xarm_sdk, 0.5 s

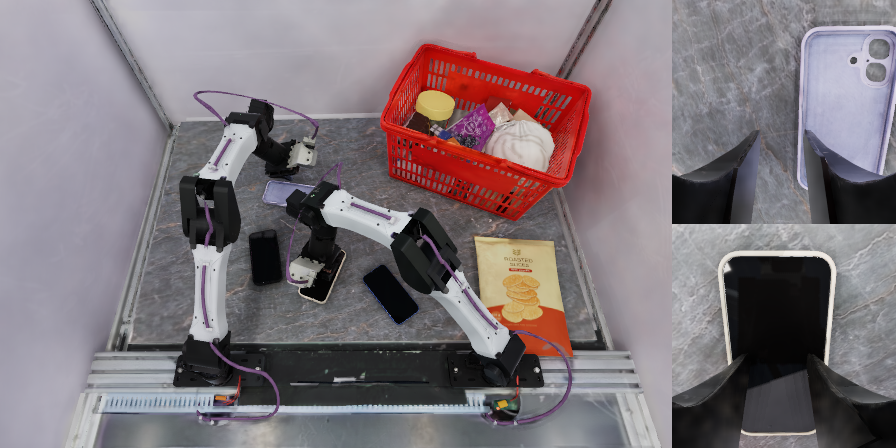R 233 81 29, -44 18 -88, 37 93 0, 42. L 514 167 64, 10 -56 -82, -96 17 -23, 30. Camera -155 11 968, 49 3 -87, 1 -100 -3
right.set_servo_cartesian([233.1, 80.9, 28.7, -180.0, -28.3, 158.1])
right.set_gripper_position(437)
left.set_servo_cartesian([514.1, 166.5, 64.0, -164.3, -31.4, -108.2])
left.set_gripper_position(314)

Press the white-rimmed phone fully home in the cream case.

right.set_servo_cartesian([239.0, 78.6, 60.5, -183.8, -26.9, 158.6])
right.set_gripper_position(435)
left.set_servo_cartesian([508.0, 167.1, 21.4, -169.8, -31.4, -105.9])
left.set_gripper_position(313)
